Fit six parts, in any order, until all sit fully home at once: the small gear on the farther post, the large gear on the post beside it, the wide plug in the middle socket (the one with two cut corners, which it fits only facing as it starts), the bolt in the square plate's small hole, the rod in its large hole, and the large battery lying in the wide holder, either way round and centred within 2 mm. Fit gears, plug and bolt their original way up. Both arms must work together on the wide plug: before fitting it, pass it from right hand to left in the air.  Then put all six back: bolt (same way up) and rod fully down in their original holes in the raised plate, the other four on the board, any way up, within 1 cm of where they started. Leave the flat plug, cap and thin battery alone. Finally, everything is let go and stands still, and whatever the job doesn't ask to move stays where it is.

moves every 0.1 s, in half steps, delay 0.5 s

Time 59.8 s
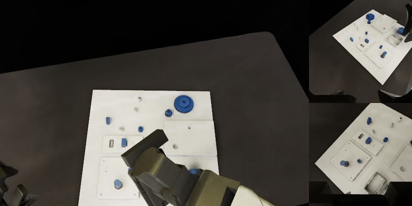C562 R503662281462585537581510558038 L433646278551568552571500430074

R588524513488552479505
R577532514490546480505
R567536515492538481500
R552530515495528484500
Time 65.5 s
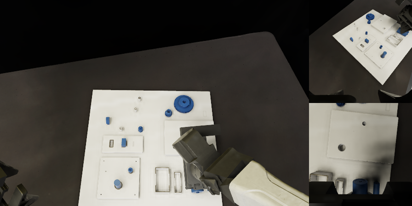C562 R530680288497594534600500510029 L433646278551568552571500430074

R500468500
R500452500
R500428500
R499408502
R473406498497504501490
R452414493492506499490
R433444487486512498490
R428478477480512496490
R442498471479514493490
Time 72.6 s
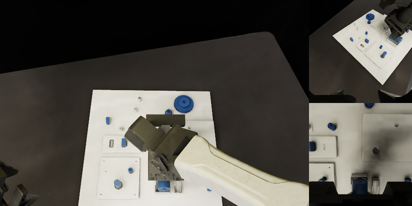C562 R508676289501598522600499500029 L433646278551568552571500430074

R494500505504500501490
R496498505
R497500503510500501490
R499502502515500500490
R502502501519502500490
R501496503521502500490
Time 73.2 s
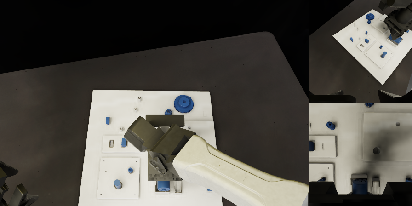C562 R508676289501598522600499500029 L433646278551568552571500430074

R501490503518502502490
R501492503514502502490
R502492501510500503490
R502492501508500502490
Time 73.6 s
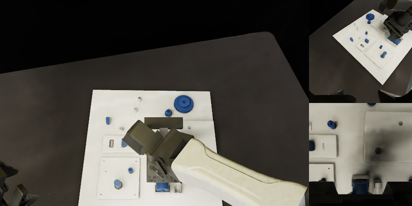C562 R508679288502597525600498500029 L433646278551568552571500430074

R502492501
R502492501
R502492501
R502492501
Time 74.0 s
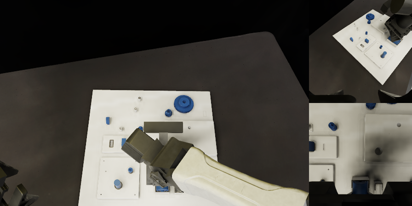C562 R508680289501595531600499500029 L433646278551568552571500430074

R502492501
R502492501
R502492501
R502492501
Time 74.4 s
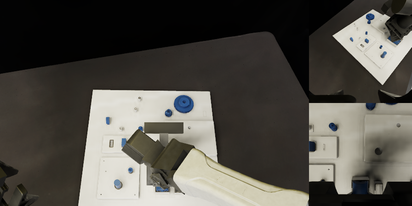C562 R508680289501595532600499500029 L433646278551568552571500430074

R502492501
R500494500
R500494500
R500496500
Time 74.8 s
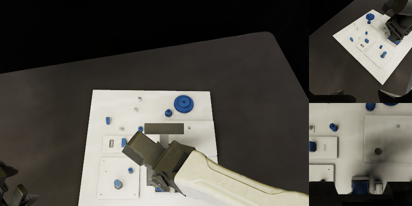C562 R508679289500594534600499500029 L433646278551568552571500430074

R500496500
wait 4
R500502500
R500504500
R500502500498500499515
R500502500498500499515
R500500500498500499515
R499498502
R499494502
R499490502
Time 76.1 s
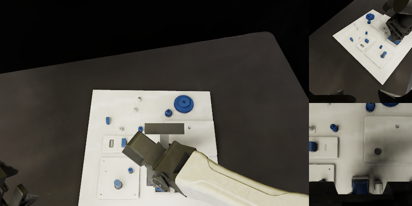C562 R508679288500594534600500500036 L433646278551568552571500430074

R497474501
R495460503
R493442489
R496432473503500503500
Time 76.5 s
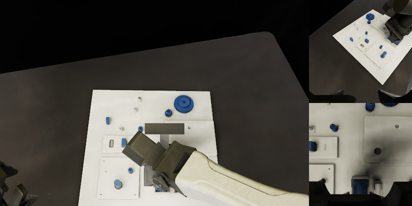C562 R508679288501594534600499500044 L433646278551568552571500430074

R505442497513492504500
R514458530523486505500
R521480572534482505496
R521500593539476504500
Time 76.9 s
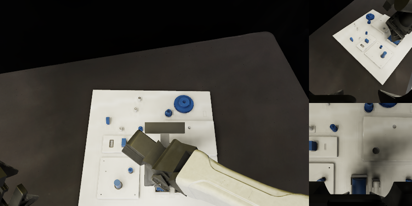C562 R507673287500594534600500501044 L433646278551568552571500430074

R519510611542476505495
R510508619548472509500
R503498623551470512500
R500492624552468515500
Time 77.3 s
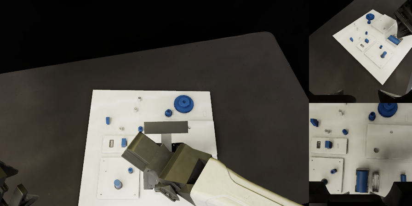C562 R508665287493591541600504507042 L433646278551568552571500430074

R495486627554468515500
R493486622551466516500
R490484618551464516495
R490484617551464516495
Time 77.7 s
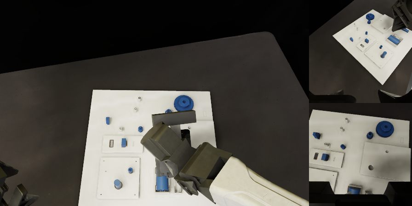C562 R513668302486581557598504520036 L433646278551568552571500430074

R487488586541470511500
R485506575535474509500
R486520565527476507500
R491532562523478505500
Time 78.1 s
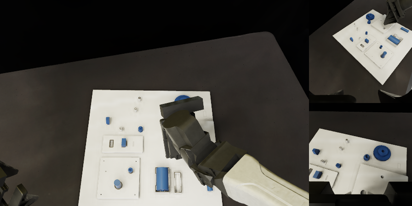C562 R516668318473566570595504532031 L433646278551568552571500430074

R499532556520482502500
R499528544518486504500
R494528532514488502500
R495530523510492501500
